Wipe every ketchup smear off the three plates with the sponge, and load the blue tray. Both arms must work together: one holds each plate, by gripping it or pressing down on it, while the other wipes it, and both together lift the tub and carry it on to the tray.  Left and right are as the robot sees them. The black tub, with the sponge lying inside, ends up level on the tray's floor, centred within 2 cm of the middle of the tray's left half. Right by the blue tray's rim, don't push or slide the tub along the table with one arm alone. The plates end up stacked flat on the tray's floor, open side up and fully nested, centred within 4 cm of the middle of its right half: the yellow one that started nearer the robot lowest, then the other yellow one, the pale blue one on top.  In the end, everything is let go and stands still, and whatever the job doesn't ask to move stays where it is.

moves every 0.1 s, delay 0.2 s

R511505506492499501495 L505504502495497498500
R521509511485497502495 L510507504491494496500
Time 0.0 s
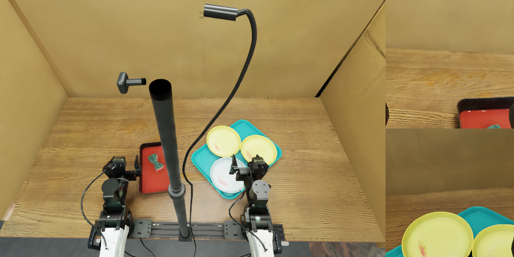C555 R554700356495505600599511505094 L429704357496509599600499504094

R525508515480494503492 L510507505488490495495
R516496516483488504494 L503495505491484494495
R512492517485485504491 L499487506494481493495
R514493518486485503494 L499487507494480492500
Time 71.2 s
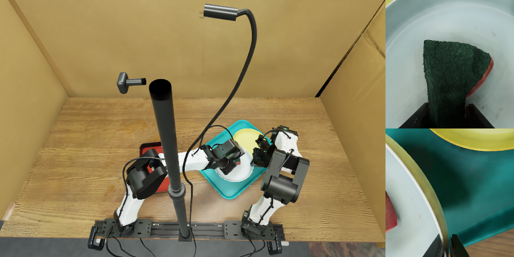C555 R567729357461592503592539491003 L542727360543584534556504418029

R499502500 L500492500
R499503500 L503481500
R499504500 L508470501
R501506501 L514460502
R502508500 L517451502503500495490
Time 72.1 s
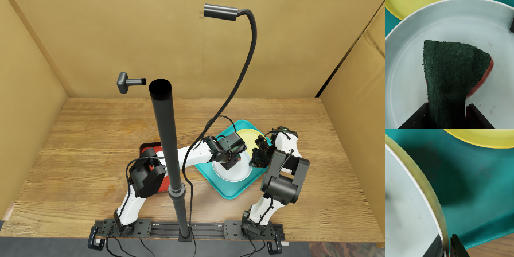C555 R565728357458590504590543491003 L542717361536588531556506418029

R525512524498503496498 L484446500504500491490
R525511525498503496498 L488446498505501490490
R529511530499503495498 L482451494505499491490
R530510533498503496498 L474460491503498493490
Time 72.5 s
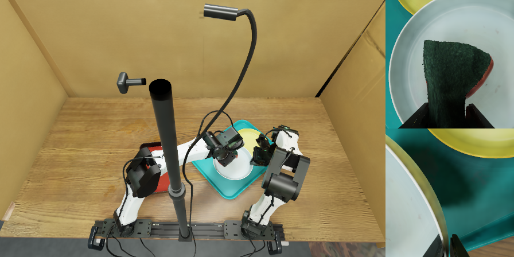C555 R569729361458590505590543490003 L536711363534588532559507419029

R528511528498503496498 L478466491502498494490
R528512526497503496498 L474470494503493493490
R528512527497503496498 L470476493503489493490
R528513529498503495498 L469479494503487494490
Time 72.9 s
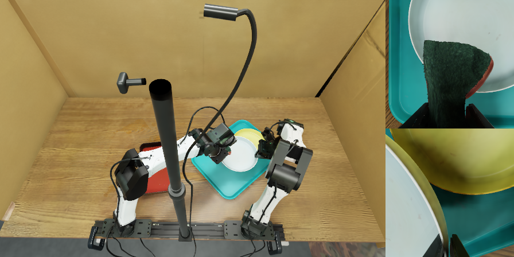C555 R576728370458590507590543487003 L525709362531589533562507422029

R529514528498503495498 L468478498505485493490
R530514528496504495498 L465479499506483493490
R530514528497504495498 L467480499505484493490
R531516528497504495498 L467480500506483493490
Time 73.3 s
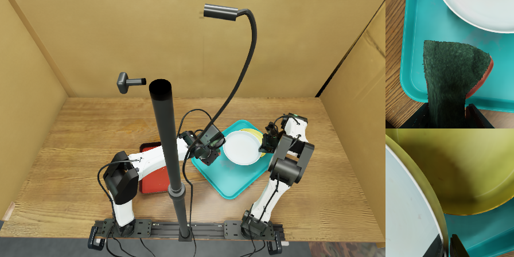C555 R581728378458591508590542486003 L514711362525590536571508430029

R530516527496504495498 L468482500506482494490
R530517526496504495498 L468483499506483494490
R523518517496504495498 L481481500506488493490
R521524513496504495498 L492479500506493493490
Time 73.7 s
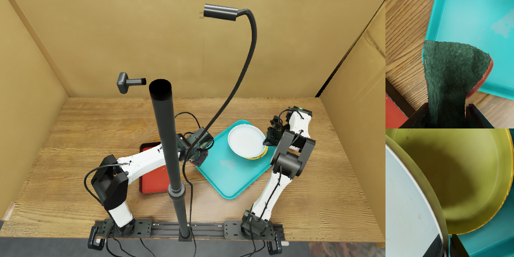C555 R588727386459591510589542485003 L502712362517590540581510442029

R520528512495504496498 L501478500506496493490
R520531512495504496498 L503478499505498493490
R518529508495504496498 L503479499505498493490
R515527505495503495498 L503479499505498493490
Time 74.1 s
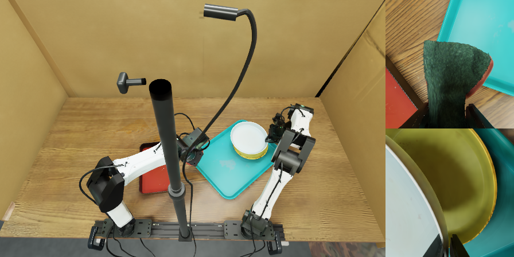C555 R591730390459591510589542483003 L500712363515590541584510447029

R514526506497503495498 L503481499505499494490
R514527505497503495498 L503487499503500496490
R513529504496503495498 L502495498
R512532500495503496498 L501500498
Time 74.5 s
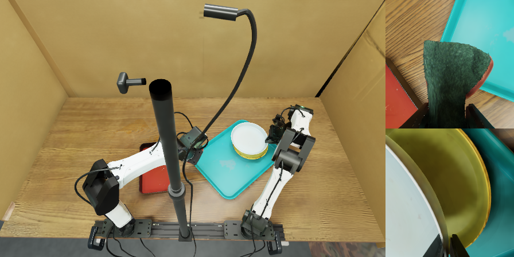C555 R591732391459591511589542483003 L500707363519587545586508449029

R511534499494503496498
R510532497493502497498
R509531495493502497498
R509529496493502497498
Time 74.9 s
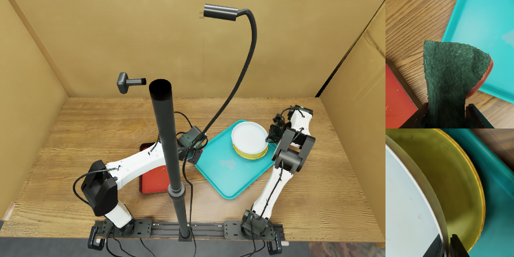C555 R592733392460591512589542483003 L500707363519587545586507449029

R510526496494503496498
R510526496494503496498
R510526496494502496498
R508523494493502497498
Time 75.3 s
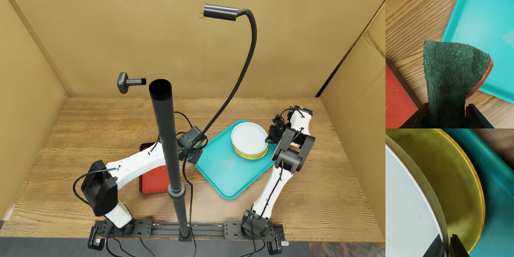C555 R592735392460591512589541483003 L500707363519587545586507449029

R506516496495502497498
R504507499498501498498
R502500500
hold
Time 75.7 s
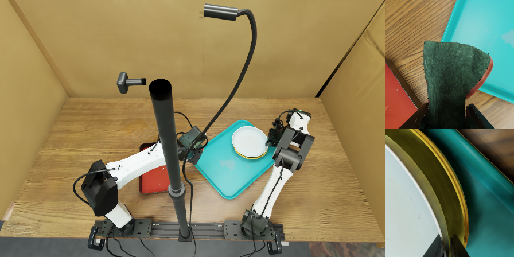C555 R594741390462592507590538479003 L500707363520587545586507449029

hold
hold
R501499501 L486505500500495499490
R503499502 L472510500501490499490
R504499502 L462512501501487499490
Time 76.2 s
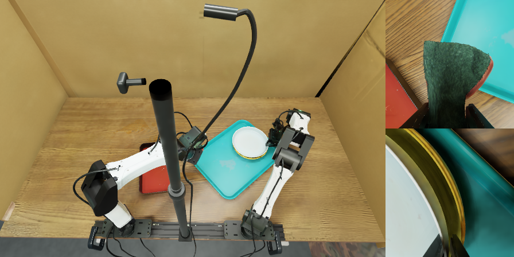C555 R594741390463593507590538479003 L498708362519587545586507449029

R504499503 L470507506501488499490
R503498504 L468507507502487500490
R502496505 L465509507502486500490
R502495505 L456512506502483500490
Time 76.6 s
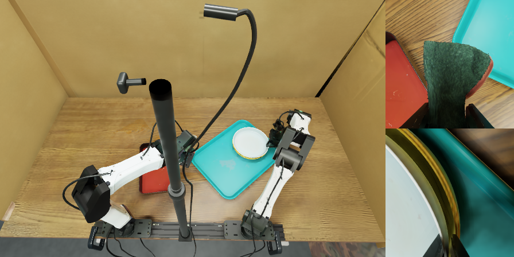C555 R595742390462592506590538478003 L490711361516587546590507457029

R502495505 L468507507502487500490
R502495505502499499528 L468507506502487500490
R501496504502499500528 L465509506502486500490
R500498502501499500518 L456513505502483500490
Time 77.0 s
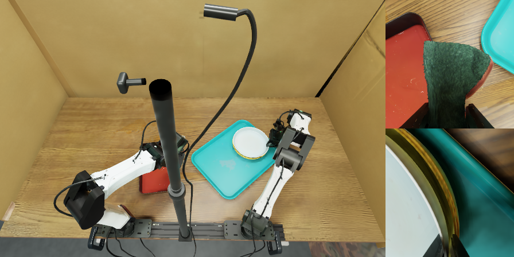C555 R595741390463593507590538478012 L479715362510587548595507469029

L468508505502487500490
L469512505502488501490
L468516505502487500490
L463520503501486501490
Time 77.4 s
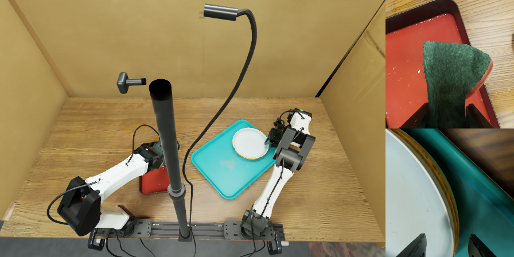C555 R596741391463593508590538479030 L468718363504586550598506481029

L470528503500489501490
L478534504501491501490
L484530502500494502490
R504487501500500500509 L488536499497496503490
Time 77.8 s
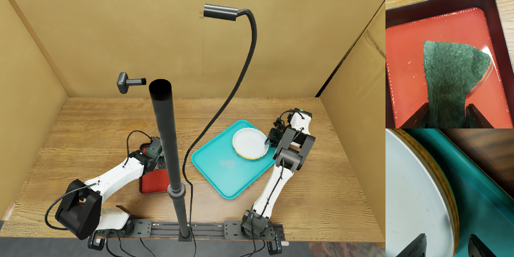C555 R596741391463593508590538479030 L460726364500585553600505493029

R509473502500500500509 L491541500498497502490
R510475505502500499505 L492535499497497503490
R510472504503500499511 L491530496496497504490
R505468499501500499511 L493523500498497502490
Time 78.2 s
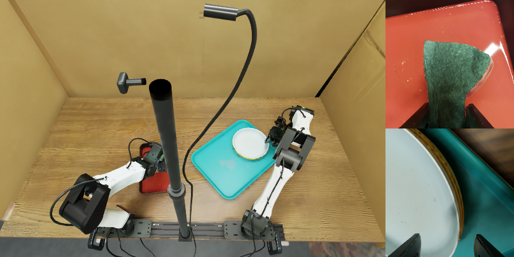C555 R598733391463592507590538479041 L458738364499585552600505494029

R503474501501499499505 L494517501499498502490
R490485497503499498500 L493513499497498503538
R475493489502498497500 L493508500498498502538
R464493481502497497500 L494506502498498502528
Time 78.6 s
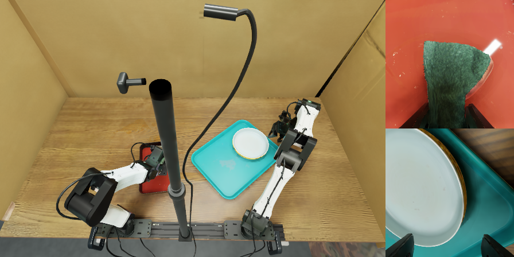C555 R597728390462592507590538479049 L458741364499585552600505494051

R457484482503497496500 L494506501498498502500
R456482483504498495500 L494506501498498502500
R458486481503499495500 L496504501
R472491485501500496500 L497502502
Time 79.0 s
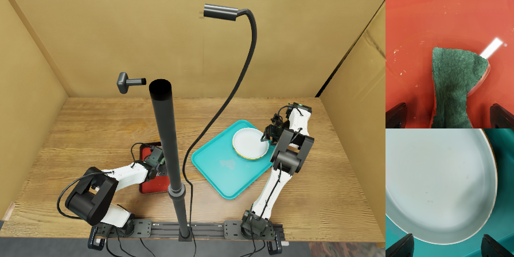C555 R585727386464593507592537485049 L457742364497586551600506495065

R473493484501501496500 L499500502
R470495483502501496500 L500499503
R462494478502500495500 L501498503
R459492479502499495505 L502490502
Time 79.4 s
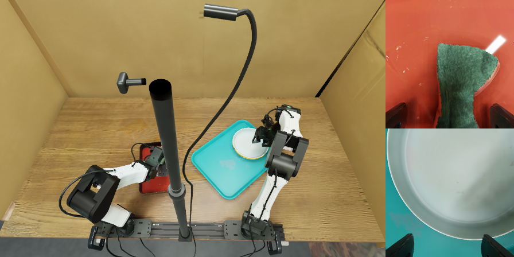C555 R575727383465593507592536488049 L456743363496586550600507496065

R460493478502500494505 L502481503
R462495478502500494500 L503473503
R477496483501502495500 L505474507504500498500
R477497484501502495500 L506473507505500498500
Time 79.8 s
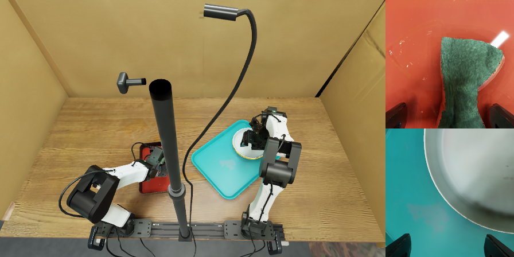C555 R560726378467594508594534493053 L455741362494588548599509496065

R473498483502502495500 L505473504503500498500
R465498478502501494500 L505468503503500498500
R463496477503500495500 L503465507503499496500
R465497478503501495500 L499467507501499495500
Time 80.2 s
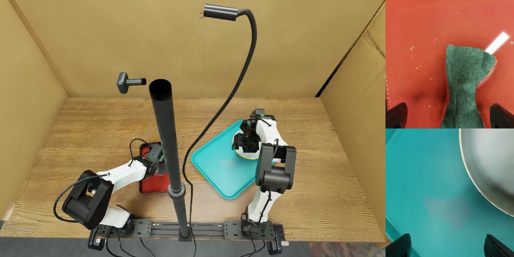C555 R547725373469595508595531497053 L455734363494587548599509496065

R466498478502502494500 L496470507499498494500
R479499484502503495500 L500477505499500494500
R480499485502504495500 L497484507497500492500
R476500484503503495500 L490490507494500490500
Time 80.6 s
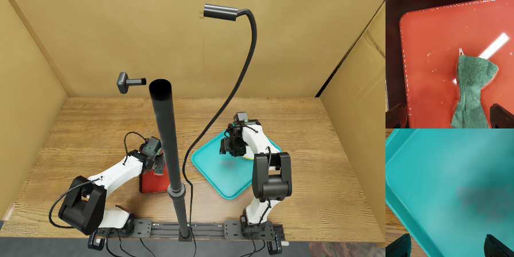C555 R535725369471595507596529502053 L453728365493588546600508501065

R468500480503502495500 L484492508491499488500
R466499479504502495500 L485495507489501488500
R468499480504503495500 L487497507489502487500
R469499481504503495500 L488497508489502486500
